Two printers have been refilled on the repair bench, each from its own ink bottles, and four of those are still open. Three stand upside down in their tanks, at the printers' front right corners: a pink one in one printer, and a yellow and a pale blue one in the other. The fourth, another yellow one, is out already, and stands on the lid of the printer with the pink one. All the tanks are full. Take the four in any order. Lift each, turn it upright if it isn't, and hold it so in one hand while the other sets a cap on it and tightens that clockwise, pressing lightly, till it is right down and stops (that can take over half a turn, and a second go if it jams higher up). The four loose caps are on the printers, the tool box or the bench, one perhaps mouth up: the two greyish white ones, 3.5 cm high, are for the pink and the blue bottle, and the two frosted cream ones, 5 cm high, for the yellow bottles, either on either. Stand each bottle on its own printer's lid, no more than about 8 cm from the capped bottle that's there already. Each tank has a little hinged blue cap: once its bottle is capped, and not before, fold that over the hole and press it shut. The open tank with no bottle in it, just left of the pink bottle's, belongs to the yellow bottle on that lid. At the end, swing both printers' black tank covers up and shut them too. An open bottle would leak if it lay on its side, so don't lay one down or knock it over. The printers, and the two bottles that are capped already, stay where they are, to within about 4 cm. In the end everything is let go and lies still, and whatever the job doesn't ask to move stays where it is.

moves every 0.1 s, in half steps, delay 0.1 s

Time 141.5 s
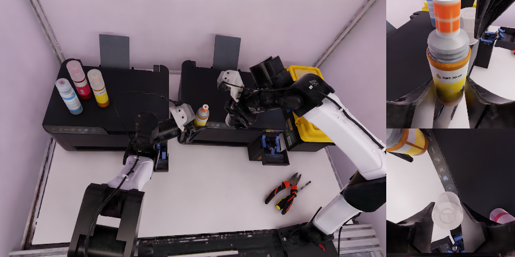C559 R550640339451583527535491593036 L532644335591494540541510409036

R520474385498428494490 L579496330518554499490
R516474387498428496490 L571500331518554499490
R512478386498428496490 L558506335516552499490
R510482384498428498490 L548512336514550499490
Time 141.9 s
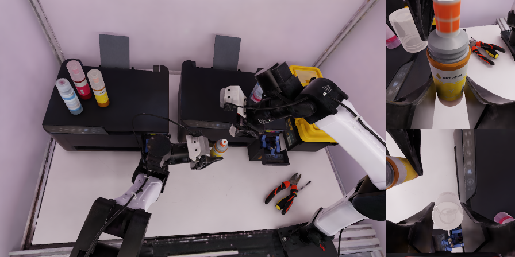C559 R551637327448584513506489599036 L545647311599493513514515402036

R510486382498428500490 L534532349504546502490
R510486382496430500490 L523550361496542506490
R510482382496430504490 L510566388486532509490
R508480382496430506490 L501578408479526511490
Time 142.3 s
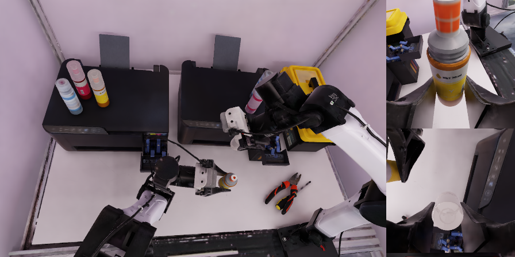C559 R551636314447585498477488597036 L551653289599494490491516402036

R510480380494430508490 L495576432477518513490
R512478378494430510490 L495576450475514513490
R514480379491430512490 L496560464477510513490
R516482381491430512490 L497548474482506509490
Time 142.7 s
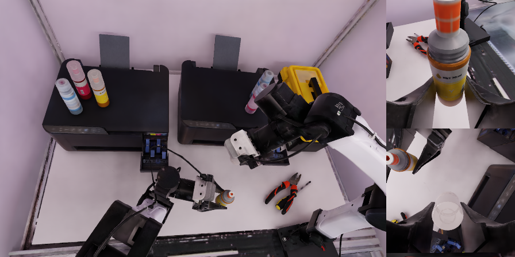C559 R549634302447583483451486586036 L550663281598498482483507402036

R520486387491432512490 L499532480486504507490
R520492391491432512490 L501526480488504505490
R521500405492438510490 L501520482490504505490
R522504415492442508490 L501516482490504505490
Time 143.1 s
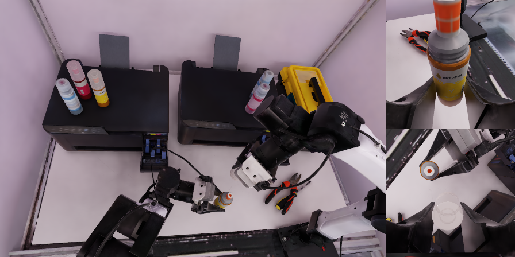C559 R549633290450581468429483569036 L550666280598499482482503402036

R519502435492454506490 L501516484490504505490
R517500449492466504490 L499516484490504505490
R516496459492476504490 L499514484492504504490
R516498463490482501490 L499510488494502504490
